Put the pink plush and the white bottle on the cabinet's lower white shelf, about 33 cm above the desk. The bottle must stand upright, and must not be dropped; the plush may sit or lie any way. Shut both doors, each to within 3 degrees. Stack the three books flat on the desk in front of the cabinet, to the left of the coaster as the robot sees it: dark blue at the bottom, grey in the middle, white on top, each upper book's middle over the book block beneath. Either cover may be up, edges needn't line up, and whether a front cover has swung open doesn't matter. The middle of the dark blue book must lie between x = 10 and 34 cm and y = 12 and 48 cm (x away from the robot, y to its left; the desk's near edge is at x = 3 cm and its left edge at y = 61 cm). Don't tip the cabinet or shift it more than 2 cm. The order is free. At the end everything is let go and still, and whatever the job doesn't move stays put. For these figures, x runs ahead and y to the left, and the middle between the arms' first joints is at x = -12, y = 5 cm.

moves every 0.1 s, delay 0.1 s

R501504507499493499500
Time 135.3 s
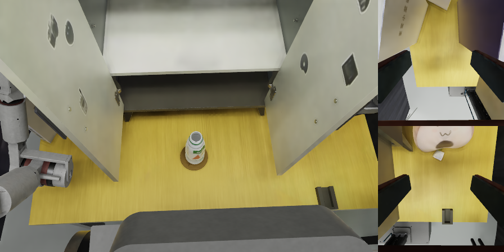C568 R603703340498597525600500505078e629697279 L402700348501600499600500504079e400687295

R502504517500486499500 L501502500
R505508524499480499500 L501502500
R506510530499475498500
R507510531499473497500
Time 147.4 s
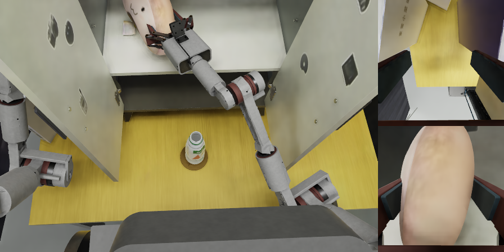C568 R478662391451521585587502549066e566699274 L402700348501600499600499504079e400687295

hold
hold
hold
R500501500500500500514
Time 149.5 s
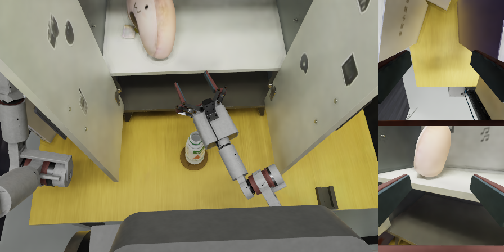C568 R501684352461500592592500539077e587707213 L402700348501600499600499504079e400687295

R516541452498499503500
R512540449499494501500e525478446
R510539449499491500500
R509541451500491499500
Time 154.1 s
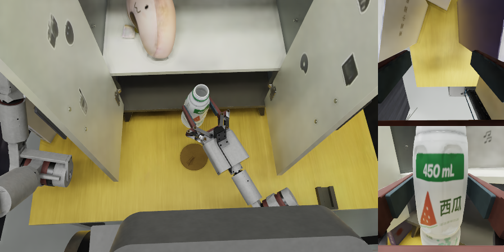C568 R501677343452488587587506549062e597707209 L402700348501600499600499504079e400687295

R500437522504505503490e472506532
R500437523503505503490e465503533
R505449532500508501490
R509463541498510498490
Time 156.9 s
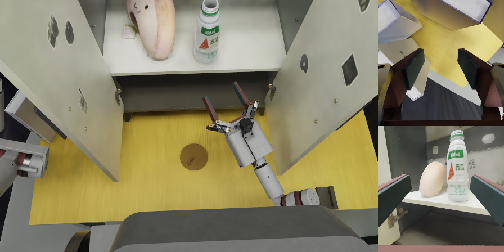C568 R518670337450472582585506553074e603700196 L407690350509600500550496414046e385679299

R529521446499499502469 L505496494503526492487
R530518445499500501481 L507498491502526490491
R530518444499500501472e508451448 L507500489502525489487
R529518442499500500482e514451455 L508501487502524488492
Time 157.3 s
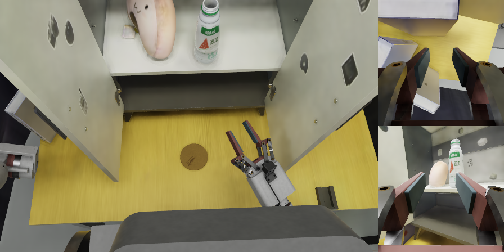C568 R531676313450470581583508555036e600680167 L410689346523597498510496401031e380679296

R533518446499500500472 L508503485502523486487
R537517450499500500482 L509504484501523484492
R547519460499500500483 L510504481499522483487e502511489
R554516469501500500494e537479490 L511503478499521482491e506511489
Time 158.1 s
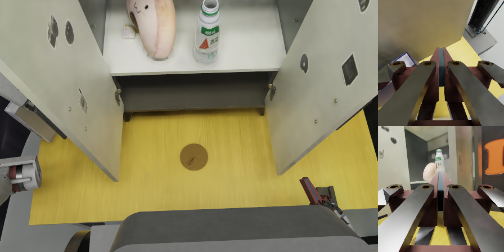C568 R573689291449469580583507555000e622663158 L423690325564570468451504413000e383689285

R520507540503500499500 L522493458483504482500
R499504546e512536531 L521493460482501485500
R493501537e508528525 L516494469486500489500
R492498526502500500500 L511496478489500492500
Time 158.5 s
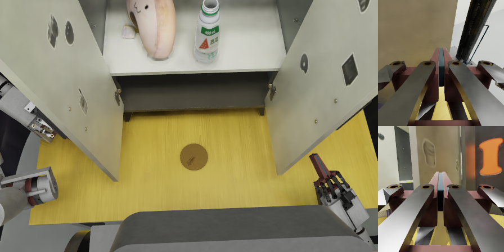C568 R577691309450467580584505555000e628674167 L432687308576543452448496415000e390696278

R495499513 L506499489494500496500
R498499503 L501500497
hold
hold
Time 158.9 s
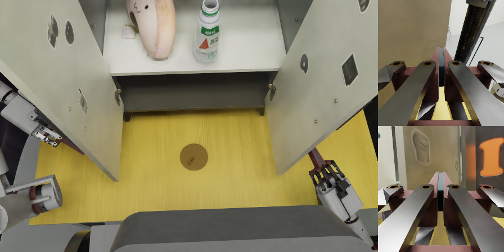C568 R576691312450466580584505555000e627678171 L434687305578538450448493415000e393698274

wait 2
R492500499 L508500500500499500500
R485500499 L515500500499498500500
R481500499 L519500499498497500500
R479500500 L520500499498497499500
R471500501 L527500500495493497500
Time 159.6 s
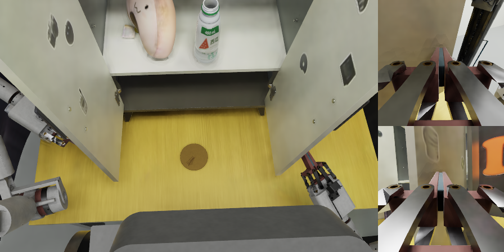C568 R568692311450466580584505555000e623679170 L441686306580536452452492413000e398700272

R464499501501499500500 L534500501492489497500
R460499504 L538500503490487496500
R459499508 L540500506489486495500
R460499512e486516514 L540500509489486495500e535509478
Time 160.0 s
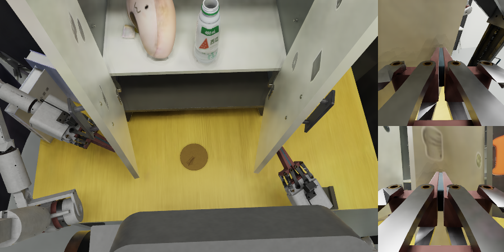C568 R551692312449466579583504555000e615684172 L457686309590525465469481407000e409704265

R460499515501499501500e488518517 L539500513489486495500
R461499518 L537499517489486495500
R463498521 L536499519489486496500
R466498524501499500500 L533500521490487496500e514504479
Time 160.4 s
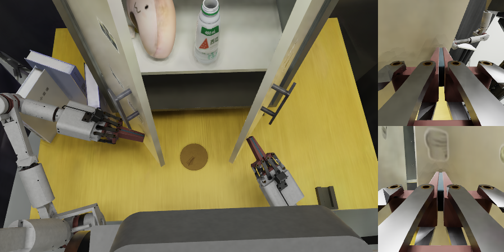C568 R534692319448465578583504556000e608691179 L473686318598514483489467406000e422707256

R469498526 L531499523490487495500e506504479
R478498520 L522501517492490497500
R486498514 L514501511495494498500
R490498511e498508514 L510500510496495498500e490503492
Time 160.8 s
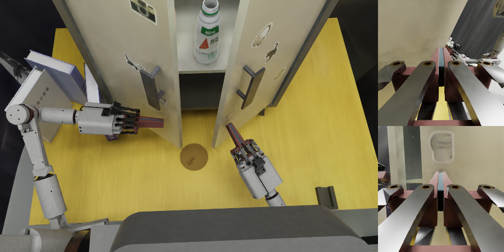C568 R524692327448465578582503557000e602697187 L483686326600507498501457410000e426708250

R492499510501499501500e500507513 L508500508497496499500e480505491
R493499509 L507502506497497500500
R494500509 L506500508497497499500
R493500509 L506499509497496498500e490502495
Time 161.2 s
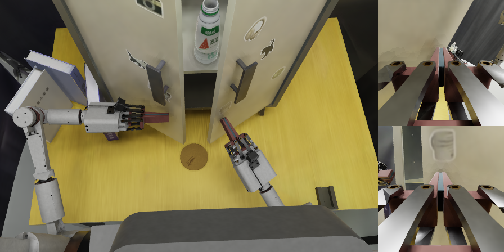C568 R521692331447464577582504558000e600700192 L485686329600505503505453412000e423709247

R493499510 L507500509497496499500e484503494
R492499513 L508502511496496499500
R490499516 L509501515495494498500
R490499517 L510499516495493498500e498501494
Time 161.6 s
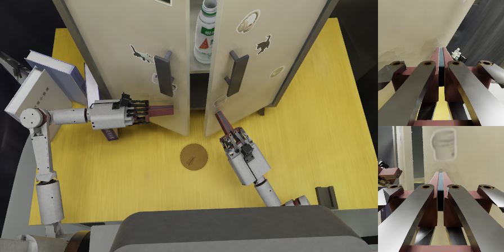C568 R517692337447464577582504558000e598702197 L489686336599502511511448415000e422710245

R490499517 L509499516495493498500e491502495
R495499510e501505512 L505501508497497499500
R499499502e504502505
hold
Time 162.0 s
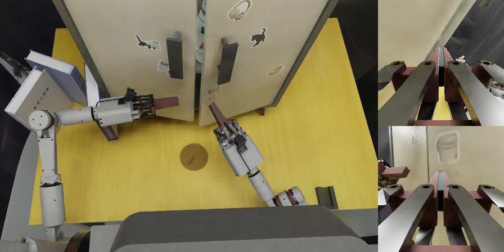C568 R514692341447464577582503558000e596704202 L491685340598501517515444419000e421710244

hold
hold
hold
hold
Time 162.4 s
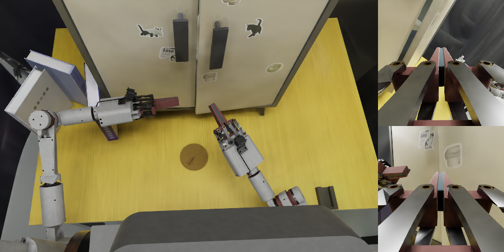C568 R514692341447464577582503558000e597704202 L491685340598501517515444419000e421710244

hold
hold
hold
R506503493500499500516 L486501498498501503514
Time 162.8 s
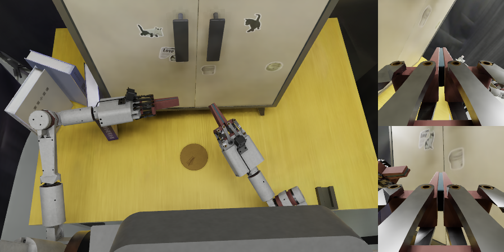C568 R514692341447464577582503558000e598704201 L491685340598501517515444419000e419710245

R513506486500499500516 L473502496495502506508
R520512479500500500540 L456502496492504510519
R524514475500500500529 L444502494490505512512e446494524
R524514474499500499540 L436503495490505514524
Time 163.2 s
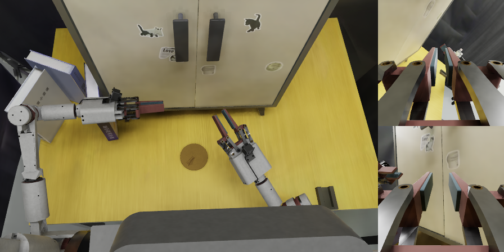C568 R522695333446463576581503559038e602701196 L475686336598515510517435426018e405708250

R524513474500500499528 L434502496490505516517
R518511480500500500530 L434499505490501518526
R513509487499500500517 L433499512490498520518
R507505493499500500509 L437495522492493522520e458471536
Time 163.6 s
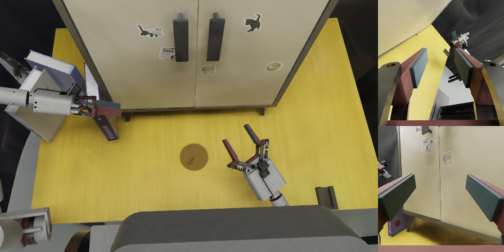C568 R530700325446464576581503559076e607697189 L446687336591541502533429438048e381700262

R502502498 L440493529493489525511e464468538
L447490536495487525514
L453489541496485525509
L458487542498484525513
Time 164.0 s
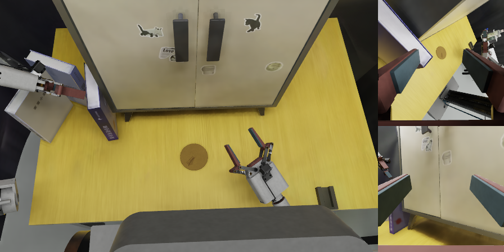C568 R531700324446464576581503559077e608697188 L422684350569572512569441457065e366685276

L461486540500483524509
L467485537502482523511
L471483536504481522507e500473530
L476481532507480520500e505480525
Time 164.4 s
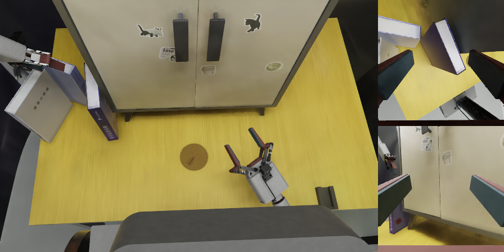C568 R531700324446464576581503559077e608697188 L405679366533591526594471482076e360672289

L482481528509481518500
L489486520508486513500
L494490513506490509500
L498495506503495505500
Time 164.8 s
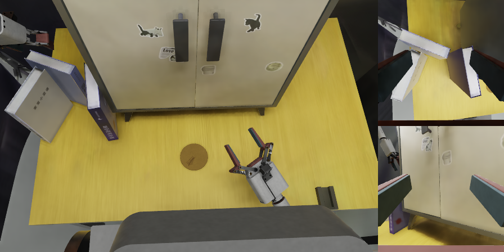C568 R531700324446464576581503559077e608697188 L398673375505591541600492504077e361666296

L501498501
hold
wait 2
L502506490495500501500
L504512479489500502500
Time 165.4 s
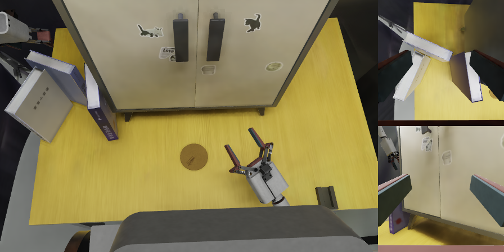C568 R531700324446464576581503559077e608697188 L399673373503592538600495505077e363665298

L512517469484499503488
L518521461481498503488
L530522461485497502486
L540521464489496502493
